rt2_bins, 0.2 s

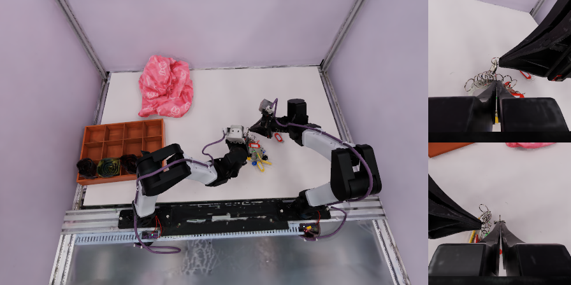R 315 -127 119, 32 88 -35, 94 -35 -1, 3. L 278 -101 107, 92 -37 -14, -30 -88 36, 2. Camera -177 47 947, 47 -2 -89, -5 -100 0

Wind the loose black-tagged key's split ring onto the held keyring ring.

0 128 130 126 128 128 128 255 128 128 128 128 128 128 255
